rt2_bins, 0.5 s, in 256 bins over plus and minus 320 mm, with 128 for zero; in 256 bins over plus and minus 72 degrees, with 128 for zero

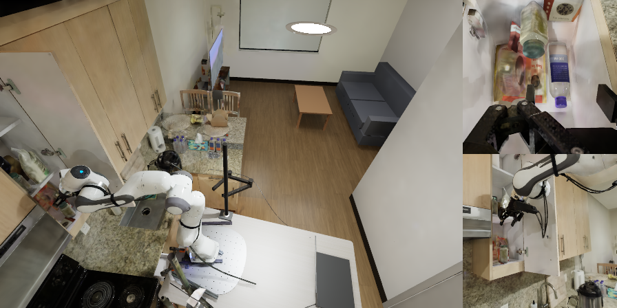R 632 127 891, 69 7 -72, -9 100 1, 68. Camera -386 570 1858, 17 -70 -69, -97 -23 0

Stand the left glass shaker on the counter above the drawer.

0 133 128 105 127 135 119 42
